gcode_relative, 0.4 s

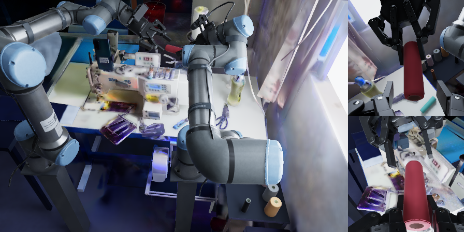R 278 -272 608, 39 69 -61, 87 -49 0, 30. L 310 -205 620, -26 -84 -48, -83 45 -33, 55. Camera -722 -267 1242, 70 1 -71, 4 -100 2

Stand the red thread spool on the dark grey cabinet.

T1 G91 G1 X0.0 Y0.0 Z0.0 A0.0 B0.0 C0.0 S0.1
T2 G91 G1 X3.3 Y14.3 Z10.6 A0.0 B0.0 C0.0 S54.3
